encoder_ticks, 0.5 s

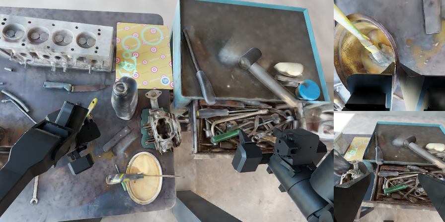R joints 1 69 73 -44 0 -1, 350 -304 286, 77 2 -64, 3 -100 1, 86. L joints -23 112 82 -52 -9 43, 373 187 55, 18 9 -98, -89 -41 -20, 3. Camera 298 -19 696, 25 -14 -96, -4 -99 14
2058,2834,2883,1546,2043,2037,86,1792,3322,2981,1452,1946,2540,3

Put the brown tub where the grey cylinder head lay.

2058,2834,2883,1546,2043,2037,86,1792,3325,2976,1458,1944,2540,35
